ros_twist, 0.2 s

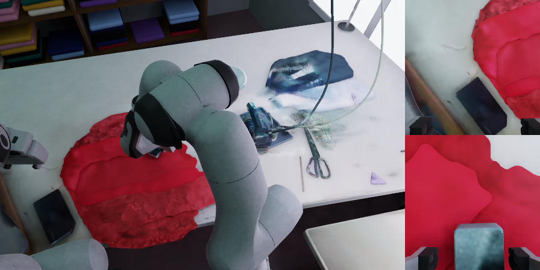R 489 -17 38, 1 0 -100, -65 -76 0, 67. L 373 383 235, -1 0 -100, -22 -97 0, 78. Camera -150 -72 979, 56 -13 -82, -22 -97 0

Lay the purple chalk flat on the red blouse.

right_twist: {linear: {x: -0.045, y: -0.095, z: 0.176}, angular: {x: 0.00, y: 0.00, z: 0.00}}
right_gripper: {position: 0.068}
left_twist: {linear: {x: 0.000, y: 0.000, z: 0.000}, angular: {x: 0.00, y: 0.00, z: 0.00}}
left_gripper: {position: 0.078}
